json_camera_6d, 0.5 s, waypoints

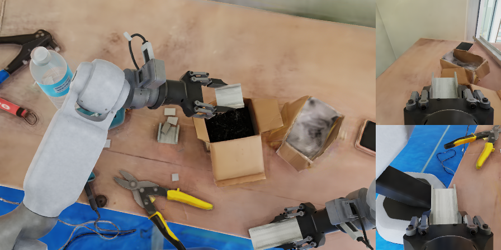R 197 248 947, -60 39 70, -22 -92 32, 50. L 90 -59 908, 85 4 53, 13 95 -28, 50. Camera 992, 0 -32 -95
{"right": {"position": [0.197, 0.248, 0.947], "rotation": [-0.768, -0.038, -0.640, -0.224, -0.919, 0.324], "gripper": 0.050}, "left": {"position": [0.090, -0.059, 0.908], "rotation": [0.515, -0.303, -0.802, 0.125, 0.952, -0.280], "gripper": 0.050}}

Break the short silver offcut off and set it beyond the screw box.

{"right": {"position": [0.197, 0.248, 0.947], "rotation": [-0.768, -0.038, -0.639, -0.224, -0.919, 0.324], "gripper": 0.010}, "left": {"position": [0.059, -0.129, 1.015], "rotation": [0.591, -0.445, -0.673, 0.320, 0.895, -0.312], "gripper": 0.007}}
